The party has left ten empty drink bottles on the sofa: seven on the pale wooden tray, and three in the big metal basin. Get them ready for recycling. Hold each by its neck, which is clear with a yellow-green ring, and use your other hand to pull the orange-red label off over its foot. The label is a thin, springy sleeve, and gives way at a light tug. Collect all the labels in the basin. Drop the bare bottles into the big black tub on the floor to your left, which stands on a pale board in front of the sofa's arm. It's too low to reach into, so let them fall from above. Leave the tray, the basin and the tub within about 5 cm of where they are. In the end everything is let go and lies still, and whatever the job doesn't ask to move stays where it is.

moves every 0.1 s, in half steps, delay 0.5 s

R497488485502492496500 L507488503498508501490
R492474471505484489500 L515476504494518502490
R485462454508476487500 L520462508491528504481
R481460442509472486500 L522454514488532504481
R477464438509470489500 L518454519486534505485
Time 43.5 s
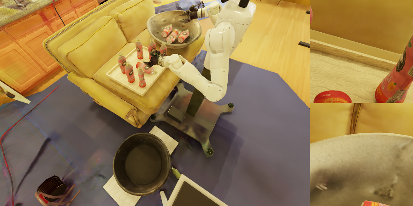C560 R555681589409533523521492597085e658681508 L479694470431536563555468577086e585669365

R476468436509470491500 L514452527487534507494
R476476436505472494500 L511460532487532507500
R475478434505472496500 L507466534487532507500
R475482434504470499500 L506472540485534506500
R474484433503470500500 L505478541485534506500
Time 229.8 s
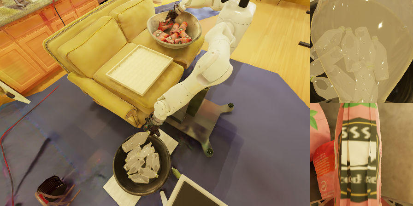C560 R526714631435574516474459587033e629637565 L482736322464591480441494581028e555602346

R503514508498506501490 L497506490502494499490
R503514510498506501490 L499506491502494499490
R501514509500506500490 L500506490502494499490
R503512508 L502506489500494497490
R504508505 L501504494
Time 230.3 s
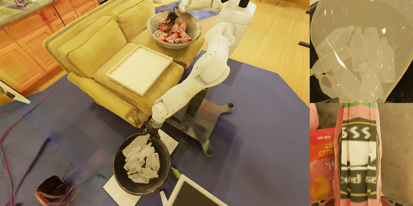C560 R526717633436574519478458588033e627639564 L482737319466592478436495577028e554604346

R502504503
R502504503
R504502502
R504502502
R504502502
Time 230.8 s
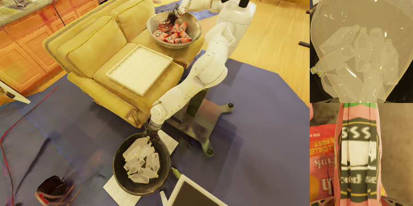C560 R526720634436574521481458589033e626641563 L482738316469592477432495573028e553606347

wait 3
R501504502500502500540 L500500500500500500528
R501508502500502500540 L500500500500500500528
R500504500500500500540 L500500500500500500519
R494498499501500502522
R501470494501500502509
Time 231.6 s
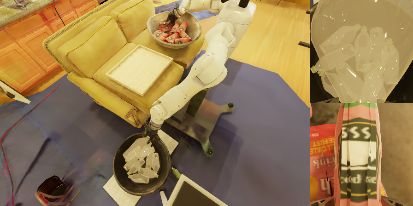C560 R526720634436574521481458589033e626641563 L482738316469592477432495573028e552606347

R510446493
R513426493
R512424489
R509426489
R510428490
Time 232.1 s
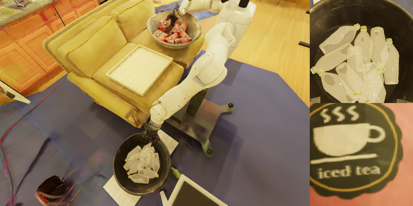C560 R528722634437575522482459589084e628640564 L482738316469592477432495573054e552606347

R509434489
R507440493
R503450493
R499464496
R499470496
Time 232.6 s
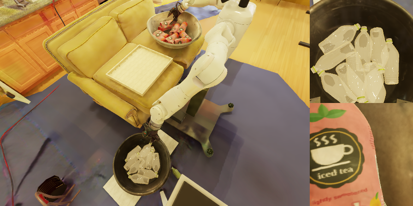C560 R534706633438575522483459590084e639634565 L482738316469592477432495573054e552606347

R499472496
R498470497
R498474497
R498476497
R498476497
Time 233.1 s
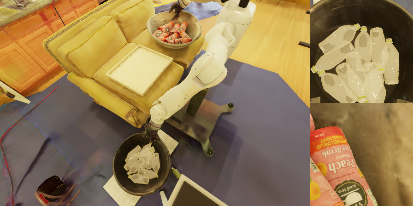C560 R537697632437575522482459589084e644630566 L482738316469592477432495573054e552606347

R498476497
R496480498
R494484499
R493488497
R494490499
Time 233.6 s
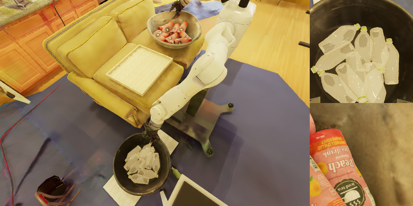C560 R538693631437575522482459589084e646628566 L482738316469592477432495573054e552606347

R494490499
R494490499
R494492499
R497496500
hold
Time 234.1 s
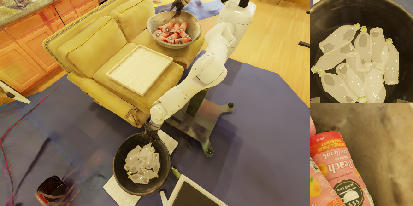C560 R538691631437575522482459589084e647628566 L482738316469592477432495573054e552606347

hold
hold
hold
hold
hold
hold
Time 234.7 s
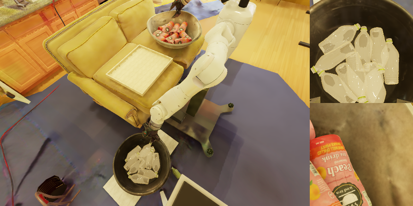C560 R538691631437574522482458589084e647627566 L482738316469592477432495573054e552606347

hold
hold
hold
hold
hold
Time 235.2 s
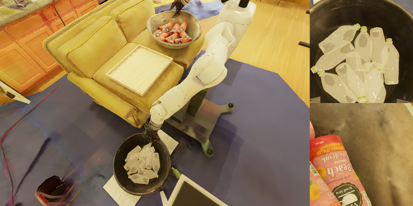C560 R538690631436574522482458589084e647627566 L482738316469592477432495573054e552606347

hold
hold
hold
hold
hold
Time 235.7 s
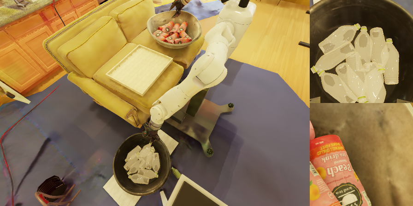C560 R538690631436574522482458589084e647627566 L482738316469592477432495573054e552606347

done
